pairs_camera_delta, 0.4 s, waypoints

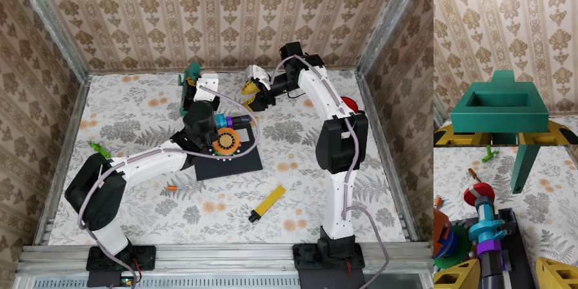R 90 -145 958, -85 27 46, -1 -87 49, 43. L -58 -182 851, -19 -88 44, 96 -7 27, 16. Camera 965, -2 -50 -87

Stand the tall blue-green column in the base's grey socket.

R: position x=-1 y=+0 z=-2 rotation rx=+0.5 ry=-0.6 rz=-0.3 grip=+1 | L: position x=+4 y=+15 z=-25 rotation rx=+6.1 ry=+9.7 rz=-4.3 grip=-16
